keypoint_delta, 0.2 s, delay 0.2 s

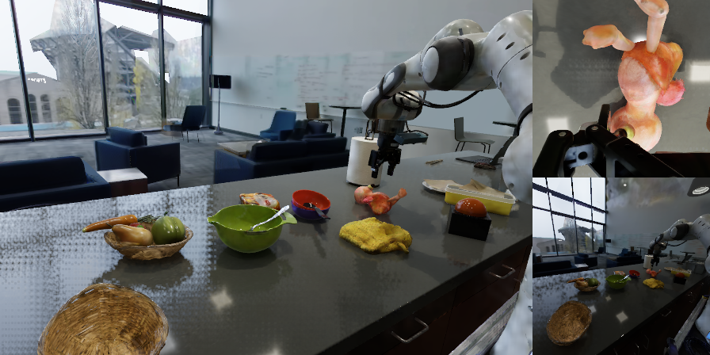R 448 306 1155, -1 100 2, -84 0 -54, 87. Camera 439, 1 28 96, 100 -5 0

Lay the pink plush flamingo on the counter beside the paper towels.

R503464489509500495500500491
